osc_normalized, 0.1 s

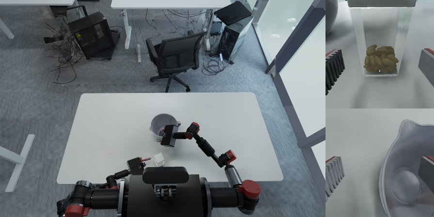R 431 22 172, 32 59 -75, 95 -25 21, 70. L 264 83 65, 39 -88 -26, -91 -40 1, 70. Camera -88 17 1369, 53 -1 -85, -1 -100 1

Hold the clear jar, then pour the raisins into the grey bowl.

[0.000, 0.000, 0.000, 0.000, 0.000, 0.000, -0.98, 0.007, -0.019, -0.024, -0.024, -0.006, 0.002, -1.00]
